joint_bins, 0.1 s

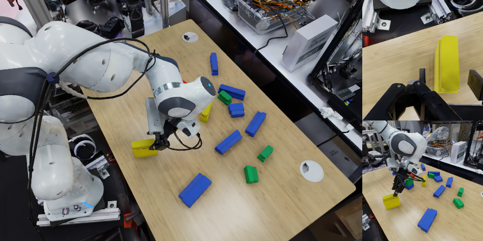R joints 2 -4 0 -143 9 106 8, 294 46 128, -57 11 -82, 18 98 1, 60. Camera 244 -407 978, 19 50 -85, 94 -35 0

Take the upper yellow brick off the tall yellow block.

128 129 128 129 128 127 128 174
